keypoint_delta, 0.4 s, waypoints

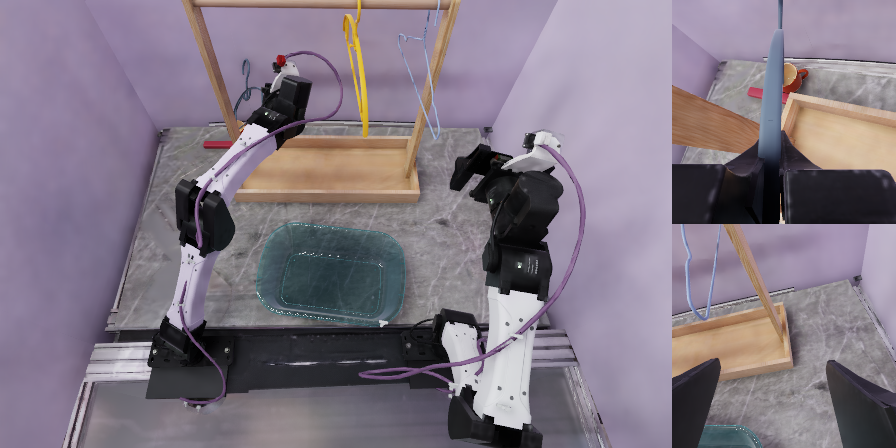R 286 547 456, 8 11 99, 97 22 -10, 87. L -188 682 755, -46 31 83, 86 40 32, 6. Camera 940, 0 86 51, 100 -1 0

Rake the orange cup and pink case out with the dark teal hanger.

R500500500 L494499497483498491495501494
